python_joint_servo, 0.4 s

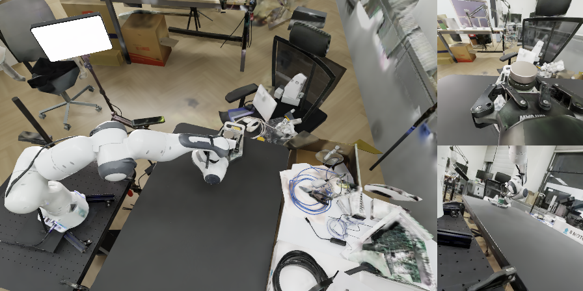R joints 23 61 12 -75 90 132 46, 618 558 90, 1 94 -34, 100 -1 1, 64. Camera 770 -262 1188, -14 56 -81, 97 24 -1
arm.servo_j([0.396, 1.072, 0.211, -1.310, 1.567, 2.306, 0.796])
arm.gripper.move(0.064)

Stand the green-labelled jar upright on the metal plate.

arm.servo_j([0.392, 1.063, 0.207, -1.320, 1.565, 2.300, 0.799])
arm.gripper.move(0.084)
